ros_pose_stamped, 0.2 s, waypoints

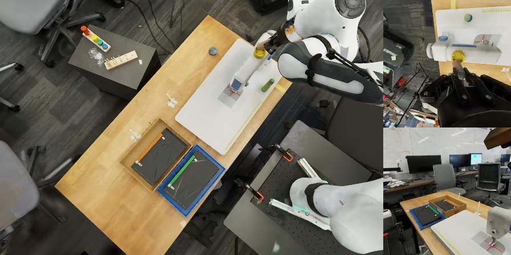R 526 -309 318, 31 -18 -93, -2 98 -20, 25. Camera 454 226 1007, 12 -14 -98, -76 -65 0
pose: {position: {x: 0.5263, y: -0.3092, z: 0.3179}, orientation: {x: -0.024, y: 0.983, z: -0.097, w: 0.156}}
gripper: {position: 0.0247}

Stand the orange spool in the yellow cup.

pose: {position: {x: 0.5239, y: -0.3093, z: 0.3153}, orientation: {x: -0.025, y: 0.983, z: -0.096, w: 0.155}}
gripper: {position: 0.0001}
